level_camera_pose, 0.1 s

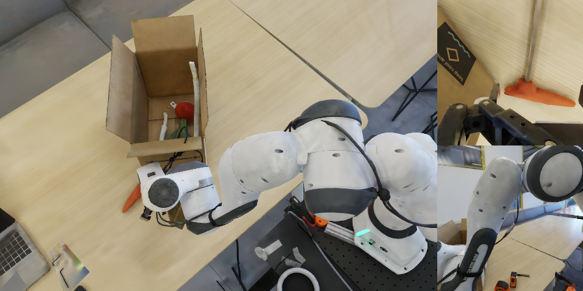R -221 1149 398, -24 93 29, -40 18 -90, 84. Camera 1228, -1 89 45, 100 1 0
R445787349476593529460518410084

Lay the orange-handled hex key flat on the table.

R445787349476593529460517410084
